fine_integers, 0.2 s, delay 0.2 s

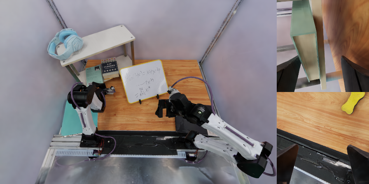R 156 -129 176, 49 41 -77, 24 -91 -33, 90. L 419 381 58, 93 29 -22, -22 -5 -97, 65. Camera -113 11 861, 51 2 -86, 2 -100 -1
15627,-12947,17600,-26227,-1918,-7745,9040,41933,38142,5775,-15141,11259,-8801,6504

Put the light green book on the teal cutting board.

15639,-12939,17616,-26221,-1921,-7755,9040,39062,36300,5538,-15293,11594,-8931,5980
